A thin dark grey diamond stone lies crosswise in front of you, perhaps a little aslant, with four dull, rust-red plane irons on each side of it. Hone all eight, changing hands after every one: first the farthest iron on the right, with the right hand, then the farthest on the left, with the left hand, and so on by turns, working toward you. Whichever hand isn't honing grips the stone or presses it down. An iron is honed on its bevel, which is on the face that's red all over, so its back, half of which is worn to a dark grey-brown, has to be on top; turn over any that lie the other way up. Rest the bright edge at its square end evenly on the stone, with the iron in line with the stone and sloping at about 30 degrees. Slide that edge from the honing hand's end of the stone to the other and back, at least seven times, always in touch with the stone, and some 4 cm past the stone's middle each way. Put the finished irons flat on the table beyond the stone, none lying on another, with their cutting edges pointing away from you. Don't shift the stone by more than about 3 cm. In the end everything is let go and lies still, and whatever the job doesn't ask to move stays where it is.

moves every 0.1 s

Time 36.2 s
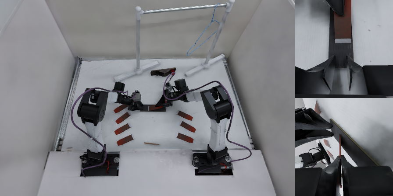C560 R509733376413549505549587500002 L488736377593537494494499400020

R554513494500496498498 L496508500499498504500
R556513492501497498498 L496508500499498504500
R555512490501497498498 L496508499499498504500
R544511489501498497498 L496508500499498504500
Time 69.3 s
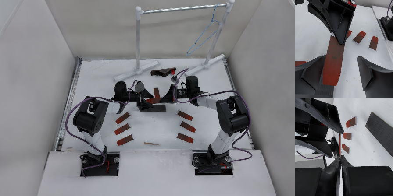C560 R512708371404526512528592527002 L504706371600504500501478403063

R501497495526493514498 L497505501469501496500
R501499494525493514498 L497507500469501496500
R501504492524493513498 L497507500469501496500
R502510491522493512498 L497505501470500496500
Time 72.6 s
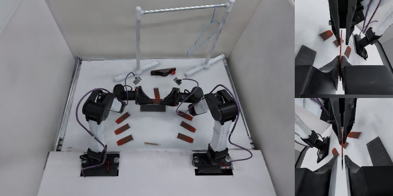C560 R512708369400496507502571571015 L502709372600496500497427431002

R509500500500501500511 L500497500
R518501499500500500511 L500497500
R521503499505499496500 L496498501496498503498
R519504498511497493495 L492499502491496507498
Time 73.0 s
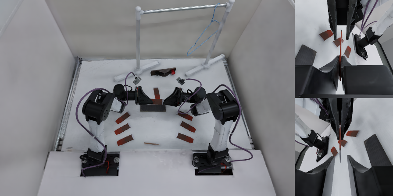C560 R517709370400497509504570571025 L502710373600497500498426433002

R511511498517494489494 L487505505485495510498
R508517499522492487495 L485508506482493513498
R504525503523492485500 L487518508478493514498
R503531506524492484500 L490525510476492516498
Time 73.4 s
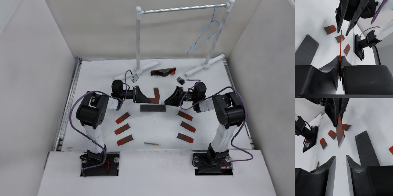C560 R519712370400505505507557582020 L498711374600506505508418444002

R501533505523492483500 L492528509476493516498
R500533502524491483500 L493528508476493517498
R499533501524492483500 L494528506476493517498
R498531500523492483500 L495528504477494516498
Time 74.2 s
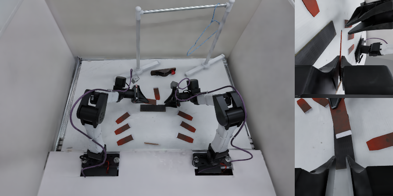C560 R520727375405531502508517598020 L495723379593536510537409483002

R496518499510495492500 L499519498488498507498
R496515498508495493500 L500515498491499506498
R497513498508495493500 L501514497490499506498
R497513498509495492500 L501513497489499507498
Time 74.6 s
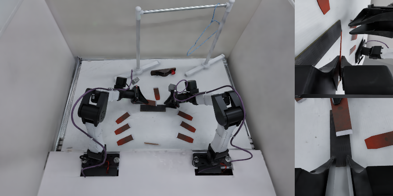C560 R520731376407537503506507600020 L494726380590542510543410492002

R496513498509495492500 L501513497488498507498
R496510498507495494500 L501512496490499505498
R496507497504496496500 L501510494492500503498
R497505497501497498500 L502507494494501502498
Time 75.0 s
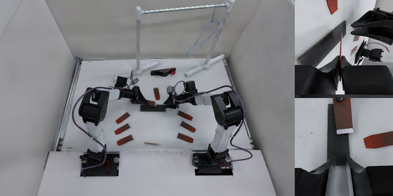C560 R520733376409541504504500600020 L493729380588547509547412498002

R497504497500497498500 L503505495496501501498
R497503496499497499500 L503503496497501500498
R497503496499497499500 L503503496
R497502496 L503503496
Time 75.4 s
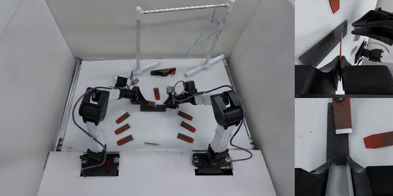C560 R520734376409542503503499600020 L493729380588547509548412500002

R497502496 L503502496
R498500498 L503500497
L502498498
L501498500
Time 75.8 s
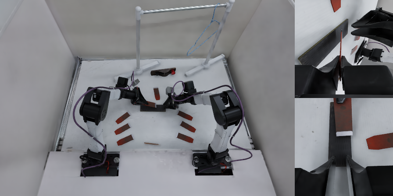C560 R520734375410543501502500600020 L494730379588548507548412501002

hold
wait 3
R502505499 L490498494498503497498
R505511498 L480498490496505494498
R505513498 L470500488496505494498
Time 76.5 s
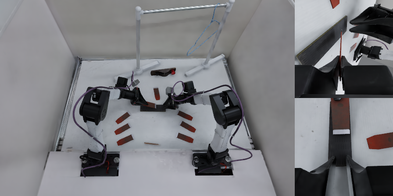C560 R520735375410543501501501600020 L492730378589546504546411502002

R504513498 L463503489497505495498
R503511498 L464508487497503496498
R503509498 L469511483497503496498
R503509498 L477511483498502497498
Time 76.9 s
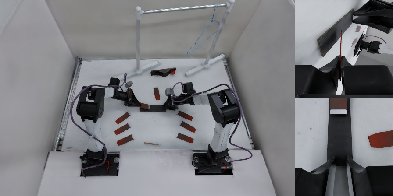C560 R520738375410543501501501600020 L482731377590544503544410504002

R503509497 L482510484498502497498
R503510497 L484513487499501501498
R504512496 L484518488499500505498
R504513495 L493517495500499507498
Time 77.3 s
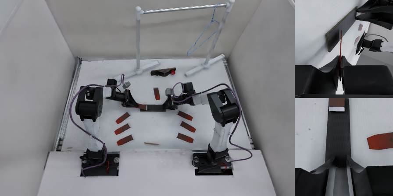C560 R519738376409541501500499600020 L479733377590544503544410503002

R505514495 L503516501502498510498
R505515494 L512514501501498509498
R506515494498501498500 L519511501501499507498
R507515495498501497500 L523510499500499507498
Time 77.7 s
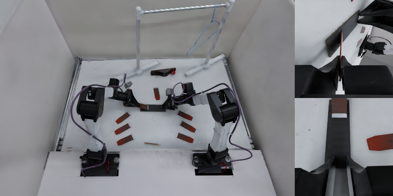C560 R519738376408540500499498600020 L482734378588547503547412501002

R508515495498502497500 L523510499500498507498
R508514495498502497500 L522510500499497507498
R508513495497502497500 L521510500499496507498
R507513495497502496500 L521510500499496507498
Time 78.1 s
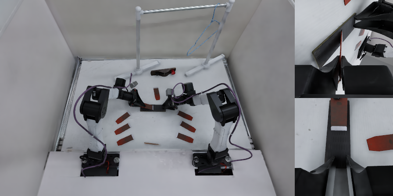C560 R519738376408539500499497600020 L491734377588548502548412501002

R506513494497502496500 L522509500500495507498
R505513494496502496500 L522509500500495507498
R506513494496502496500 L522509500500494507498
R506513495496502496500 L520510500499494507498
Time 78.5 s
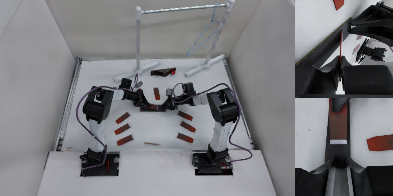C560 R519738376408539500499497600020 L498734377587550503550413502002

R506512494496502496500 L519509500499493506498
R505512494496501496500 L497511498499496505498
R505512494496501496500 L475513496499499504498
R505511495497501496500 L465513495499501504498
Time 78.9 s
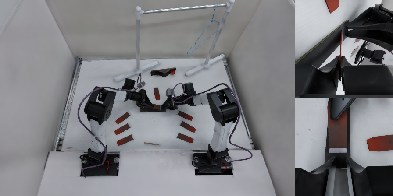C560 R519738376408538500499496600020 L501734377586550503550414502002

R505511495496502496500 L454513494499501503498
R505511495496502496500 L448512493499501502498
R505511495496502496500 L448512492500501502498
R505511495496502496500 L445512490500500502498
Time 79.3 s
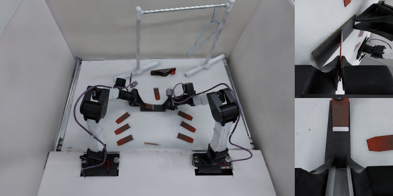C560 R519738376408538500499496600020 L488734378588548503548412503002

R505511495496502496500 L446511489501500502498
R505511495496502496500 L457510487
R505511495496502496500 L479510491500500504498
R505511495496502496500 L501511494500500505498
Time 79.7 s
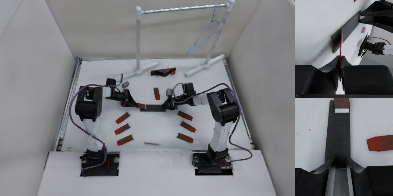C560 R519738376408538500499496600020 L477734378588546506546411503002

R505511495496502496500 L515510496500500506498
R505511495496502496500 L522510497500500506498
R505511495496502496500 L524510496499500506498
R505511495496502496500 L522509498499498506498
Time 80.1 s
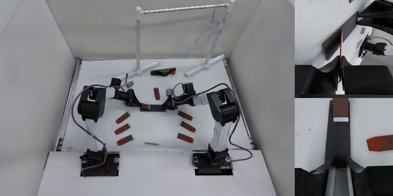C560 R519738376408538500499496600020 L485734378588547503547412501002

R504511495496502496500 L521509498499497506498
R505511495496502496500 L521509499499497507498
R505511495496502496500 L522509499499496506498
R505511495496502496500 L522509499499496507498
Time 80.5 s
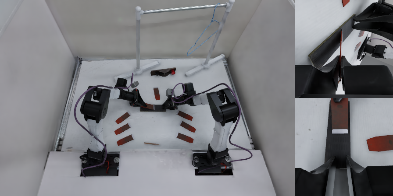C560 R519738376408538500499496600020 L492734377587549502549413501002

R505511495496502496500 L522509500499495507498
R505511495496502496500 L522509500499495507498
R505511495496502496500 L521509500500494507498
R505511495496502496500 L520509501500493506498
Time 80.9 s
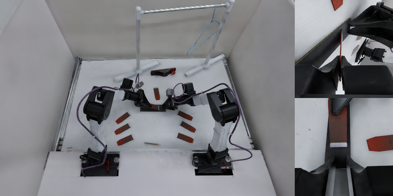C560 R519738376408538500499496600020 L500734376586550502550414503002

R505511495496502496500 L498511499500496505498
R505511495496502496500 L475512497499499504498
R505511495496502496500 L464513496499500504498
R505511495496502496500 L453513495499501503498
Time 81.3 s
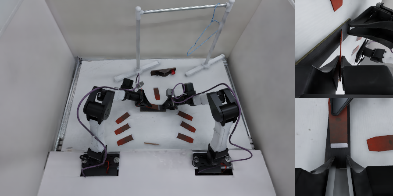C560 R519738376408538500499496600020 L498734377587550503550413503002

R505511495496502496500 L448512494500501502498
R505511495496502496500 L448512492
R505511495496502496500 L446511491500500502498
R505511495496502496500 L446511489500500502498
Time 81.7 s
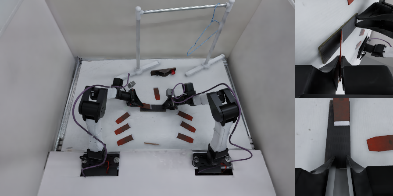C560 R519738376408538500499496600020 L485734378588548504548412502002

R505511495496502496500 L457510488500500502498
R504511495496502496500 L479510491500500504498
R505511495496502496500 L501510495501500505498
R505511495496502496500 L515510496500500506498
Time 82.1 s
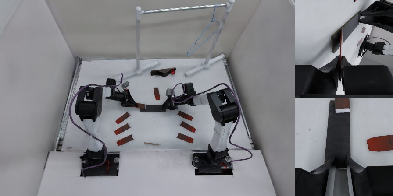C560 R519738376408538500499496600020 L478734378588547505547412503002

R505511495496502496500 L522510497500500506498
R504511495496502496500 L524509497500500506498
R505511495496502496500 L523509498500499506498
R505511495496502496500 L522509499500498506498
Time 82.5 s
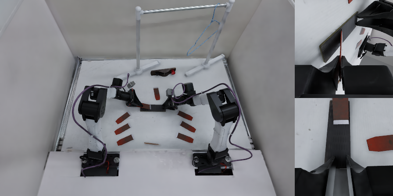C560 R519738376408538500499496600020 L487734378588548503548412501002

R505511495496502496500 L522509499500497506498
R505511495496502496500 L522509500500496506498
R505511495496502496500 L521509500500496506498
R505511495496502496500 L521509500500495506498
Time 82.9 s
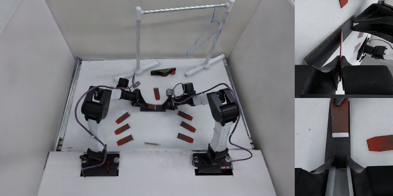C560 R519738376408538500499496600020 L495734377587549502549413501002

R505511495496502496500 L521509500499494507498
R505511495496502496500 L521509500499494506498
R505511495496502496500 L520509500499493506498
R505511495496502496500 L497511498499496505498
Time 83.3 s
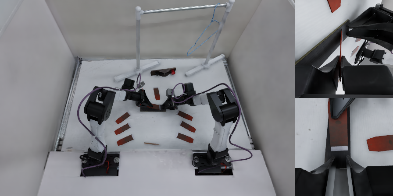C560 R519738376408538500499496600020 L502734376586551503551414503002

R505511495496502496500 L475512496499499504498
R505511495496502496500 L464513495499501503498
R505511495496502496500 L453513494
R505511495496502496500 L450512493500501502498
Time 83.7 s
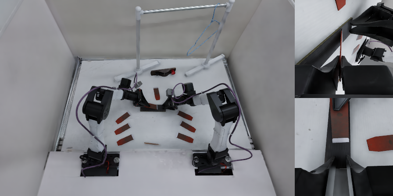C560 R519738376408538500499496600020 L495734377587550503549413503002

R505511495496502496500 L452512491
R504511495496502496500 L461511491500501502498
R505511495496502496500 L467511489
R505511495496502496500 L472510488
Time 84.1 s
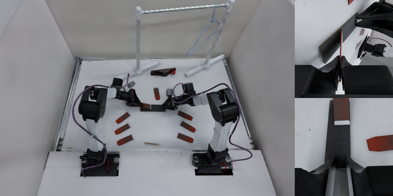C560 R519738376408538500499496600020 L485734378588548503548412502002

R505511495496502496500 L473510489500500503498
R505511495496502496500 L475510490
R505511495496502496500 L478509491500499503498
R505511495496502496500 L481509491500500503498
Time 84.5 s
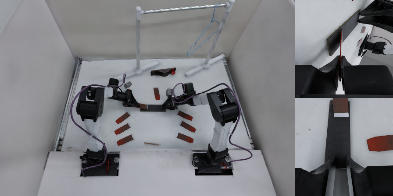C560 R519738376408538500499496600020 L480734377588547504547412502002

R505511495496502496500 L485509490499500503498
R505511495496502496500 L488507492499500502498
R505511495496502496500 L490504495500500501498
R504511495496502496500 L491501497500500500498
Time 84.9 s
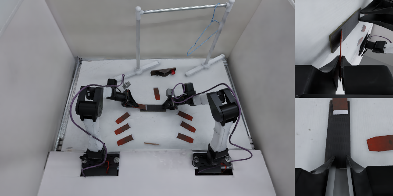C560 R519738376408538500499496600020 L479734377589546504546411502002

R504511495496502496500 L492501497
R505511495496502496500 L493501497
R505511495496502496500 L495501498
R505511495496502496500 L495501498
